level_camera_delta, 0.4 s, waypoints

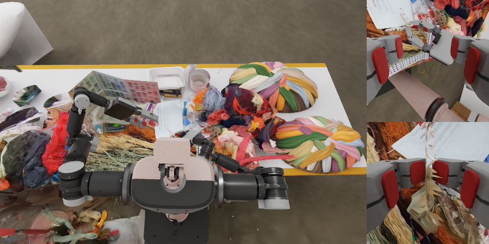R -54 1399 610, -50 75 43, 74 11 67, 7. L -179 1139 586, 70 71 -1, 71 -70 -2, 91. Camera 1473, 1 89 46, 100 -1 0

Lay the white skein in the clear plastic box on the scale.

R503458499500500500499 L500500500500500500502
